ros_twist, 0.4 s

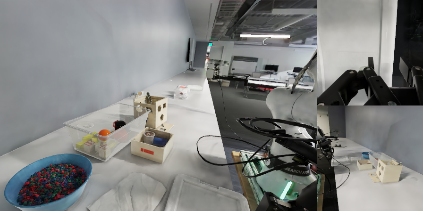R 182 364 57, 36 -10 -93, -93 4 -37, 45. Camera 347 609 362, 24 -93 -29, -96 -27 8

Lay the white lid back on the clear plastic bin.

twist: {linear: {x: 0.008, y: 0.005, z: -0.049}, angular: {x: 0.09, y: 0.00, z: 0.03}}
gripper: {position: 0.044}
